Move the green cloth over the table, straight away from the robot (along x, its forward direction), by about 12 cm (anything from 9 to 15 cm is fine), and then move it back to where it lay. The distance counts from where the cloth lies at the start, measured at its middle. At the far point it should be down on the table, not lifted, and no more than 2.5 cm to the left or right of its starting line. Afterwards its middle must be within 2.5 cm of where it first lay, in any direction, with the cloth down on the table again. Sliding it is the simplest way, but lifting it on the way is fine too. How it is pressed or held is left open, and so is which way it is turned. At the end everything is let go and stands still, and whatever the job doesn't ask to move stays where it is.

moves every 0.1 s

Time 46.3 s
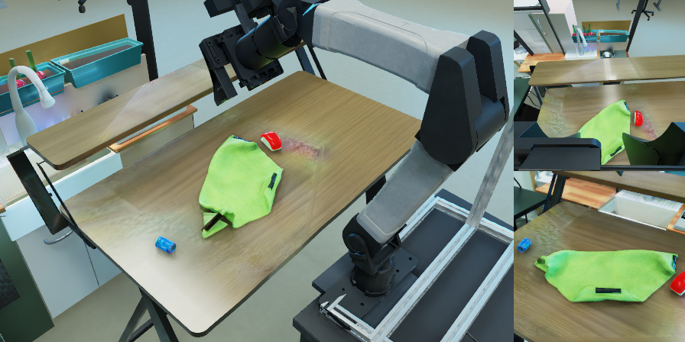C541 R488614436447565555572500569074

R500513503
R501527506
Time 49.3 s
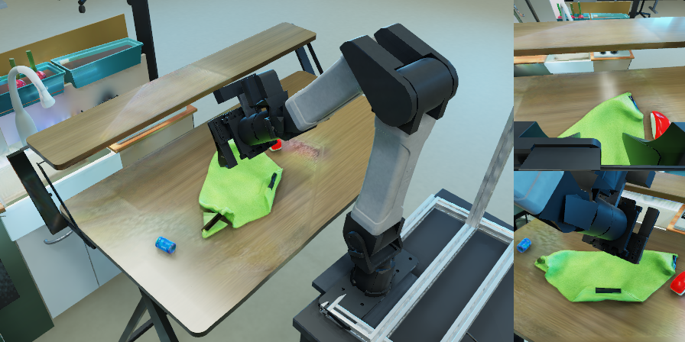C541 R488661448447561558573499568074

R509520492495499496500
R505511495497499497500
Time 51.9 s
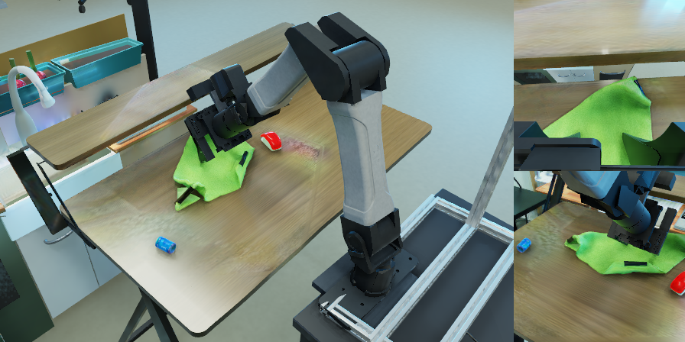C541 R474670464449568553572499569074

R492525497493501496500
R494525496493501496500
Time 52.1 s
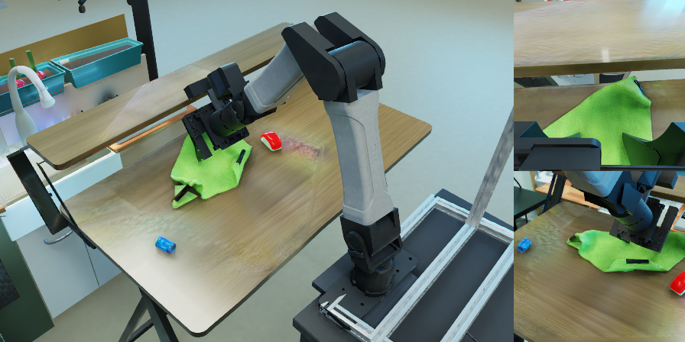C541 R473670466449568553572499569074

R494525495493501496500
R495525495493501496500
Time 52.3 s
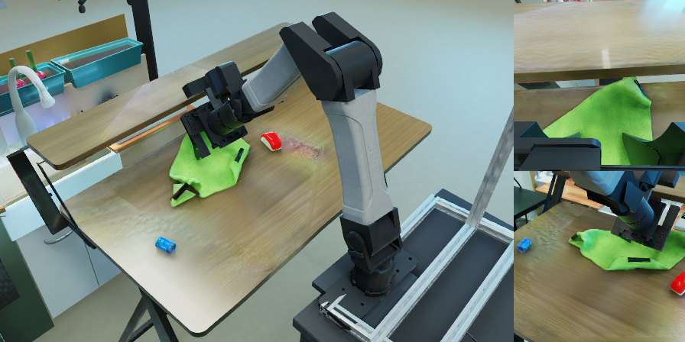C541 R472670467449568553572499569074

R494525495494502496500
R495525494494502496500
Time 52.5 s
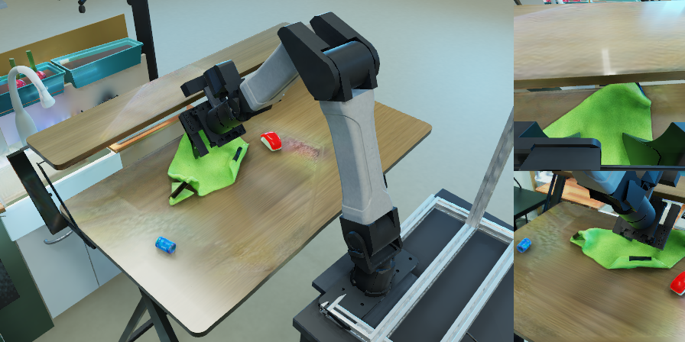C541 R471670468449568553572499569074

R497525492493501496500
R499525490493501496500
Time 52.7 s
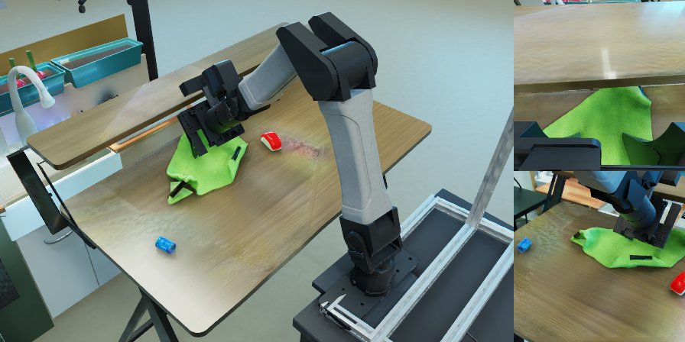C541 R471670468450568553572499569074

R499525490493501496500
R500525490494501496500
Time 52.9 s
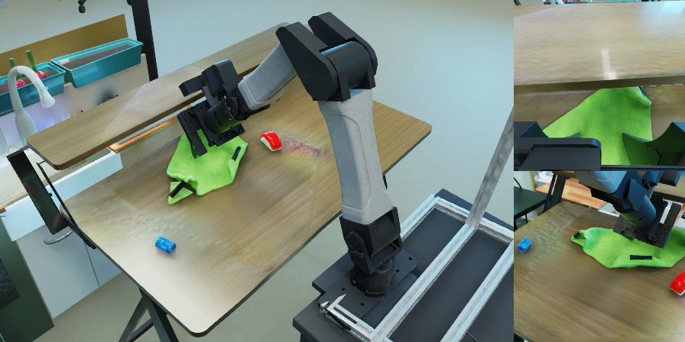C541 R471670468450568553572499569074

R500525490494501496500
R500525489494501496500
R500525489494501496500
R500525489494501496500
R510525479494501496500
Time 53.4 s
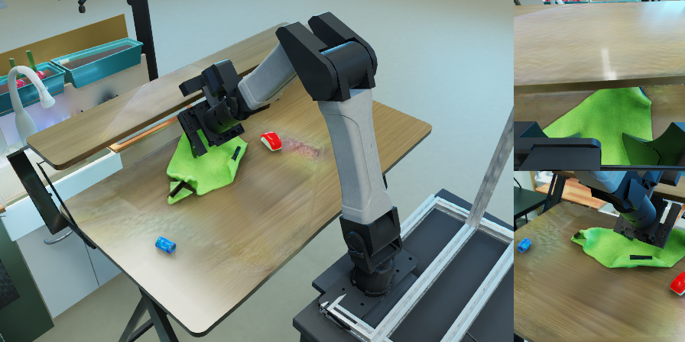C541 R471670468450568553572499569074

R520525470494501496500
R530525459493501496500
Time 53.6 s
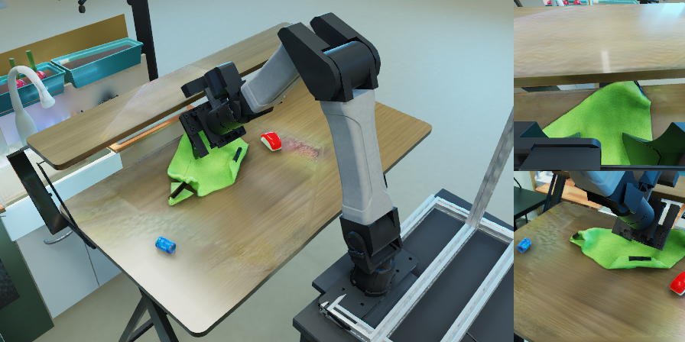C541 R472670466449566554572499569074

R538525452492501495500
R538525455492501494500
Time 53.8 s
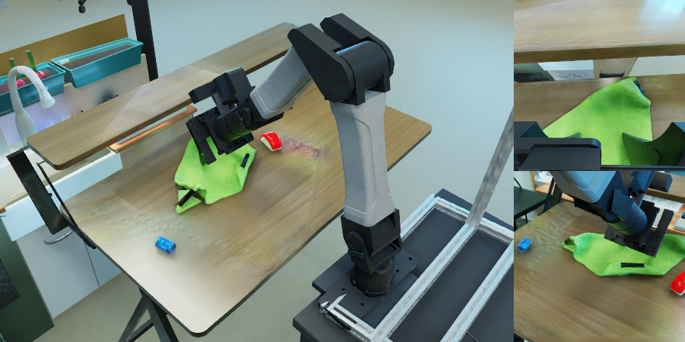C541 R477670460449567554572499569074

R538525455492501495500
R539525455492501495500
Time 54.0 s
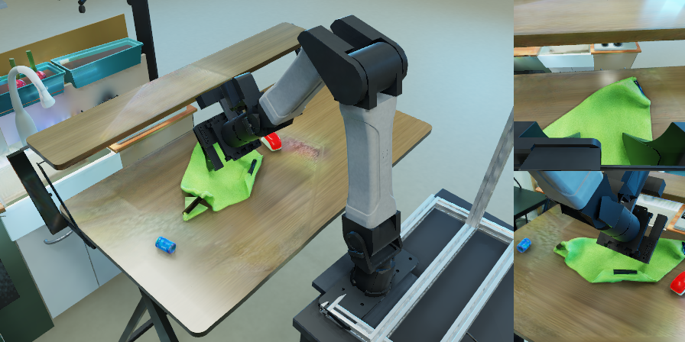C541 R481670455449566554572499569074

R538524459492501495500
R535524463492501494500
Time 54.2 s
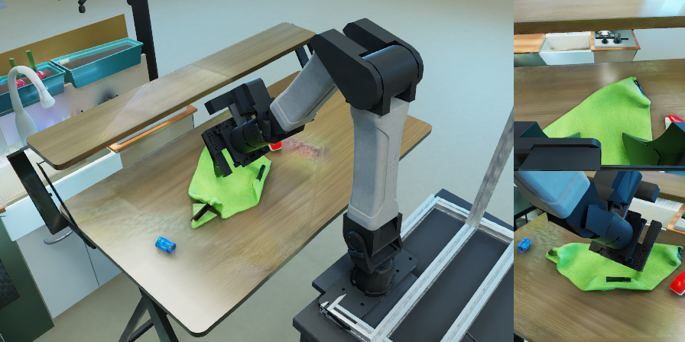C541 R485670451449566554572499569074

R533524466492501494500
R522505477497501498500
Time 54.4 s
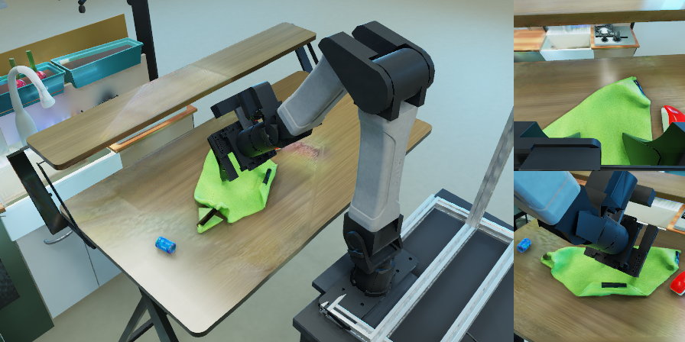C541 R489670448449567554572499569074

R512486489502501502500
R505472496506501505500
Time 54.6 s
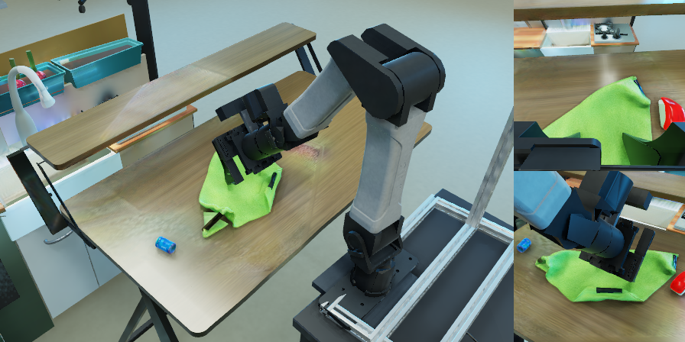C541 R491669445449567554572499569074

R498458505511501508500
R494448509513500510500
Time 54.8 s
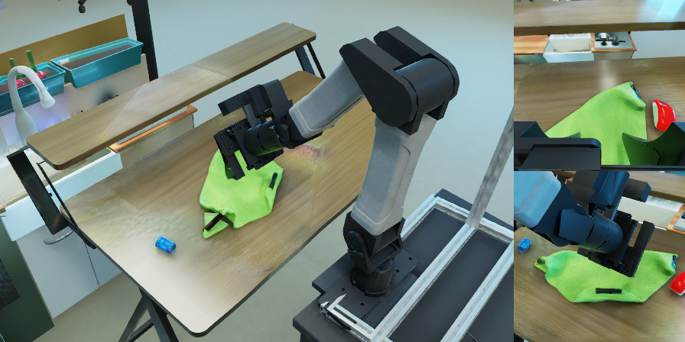C541 R491663445447562557572499569074

R495448509513500510500
R497463506509500507500
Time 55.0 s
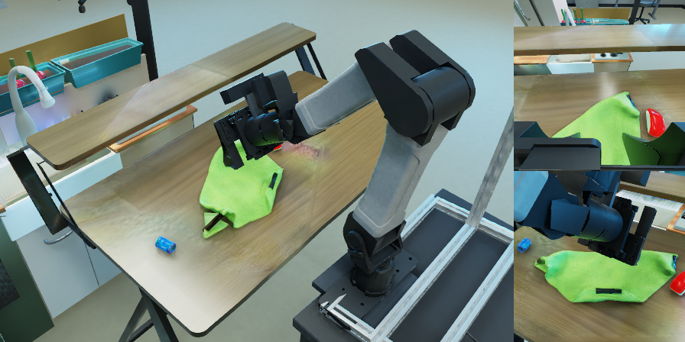C541 R490656447444556561573498569074

R498478504506501504500
R499488503503501502500
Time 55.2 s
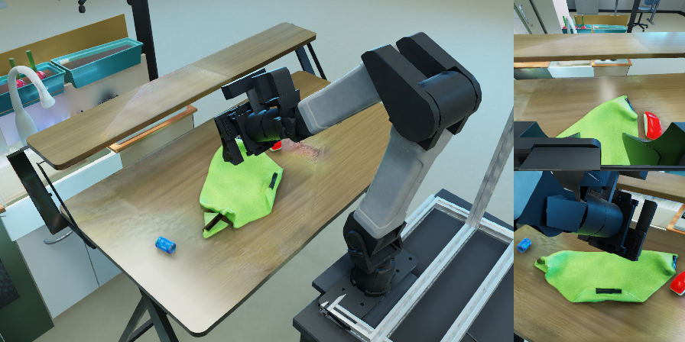C541 R490655447443554562573498569074

R499490502503501502500
R499490502503500502500
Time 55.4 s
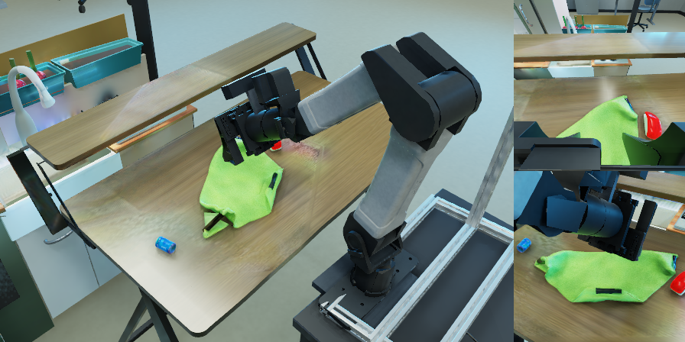C541 R490654447443554562573498569074

R499490503503501502500
R499492502
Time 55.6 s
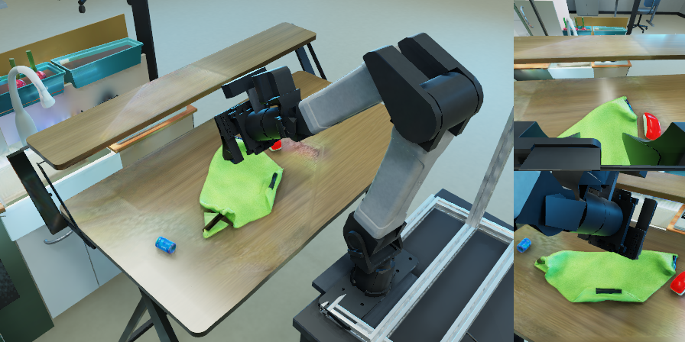C541 R490654447443553562573498569074

R499494502
R499496501
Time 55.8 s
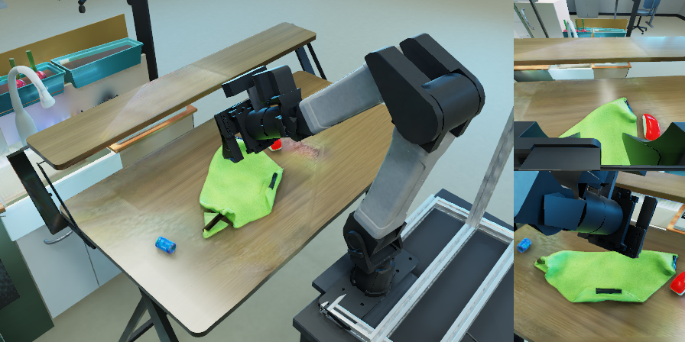C541 R490653447442553563573498569074

R499498501
hold
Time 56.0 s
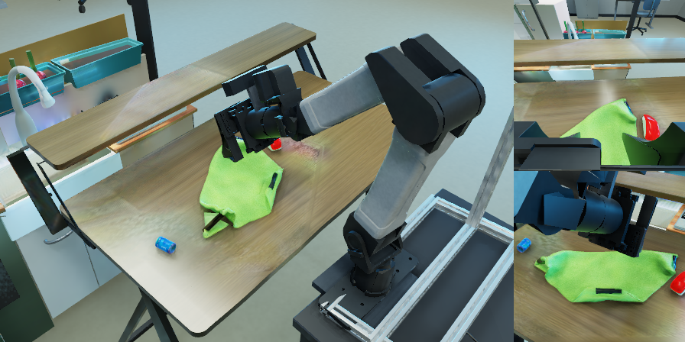C541 R489652447442552563573498569074

hold
hold
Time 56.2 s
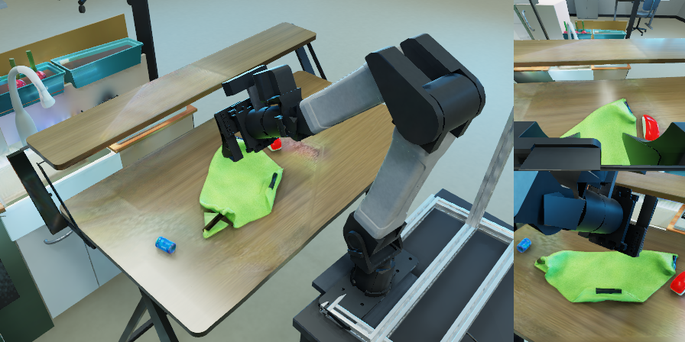C541 R489652447442552563573497569074

hold
hold
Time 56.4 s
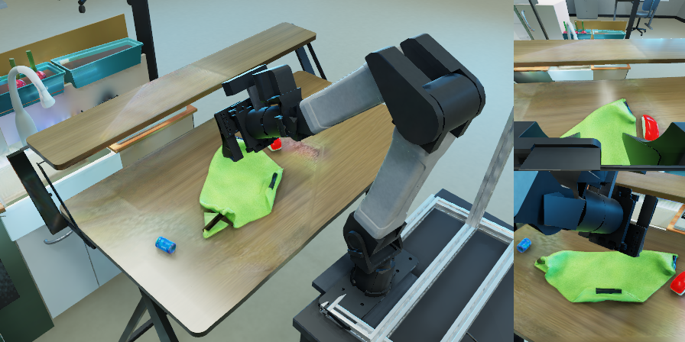C541 R490652448442552563573497568074

hold
hold
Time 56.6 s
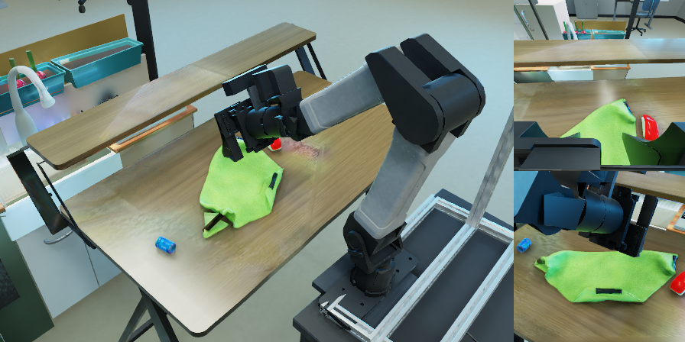C541 R490652448443552563573497568074

hold
hold
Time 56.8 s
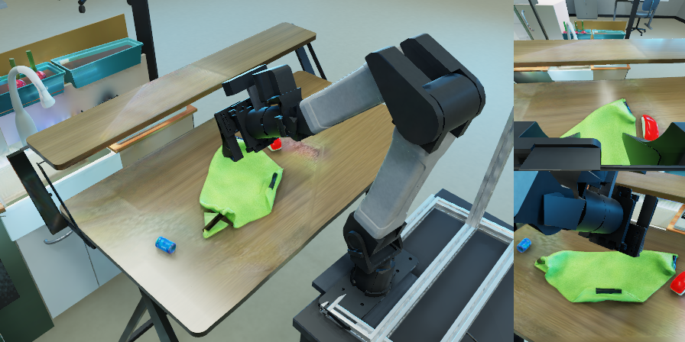C541 R490652448443552563573497568074

hold
hold
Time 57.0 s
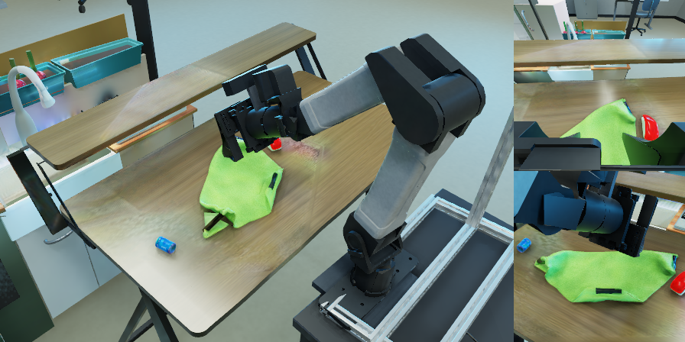C541 R490652448443552563573497568074

hold
hold
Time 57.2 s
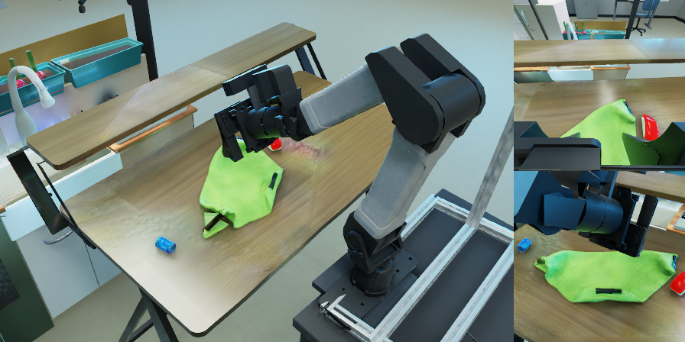C541 R490652448443552563573497568074

done
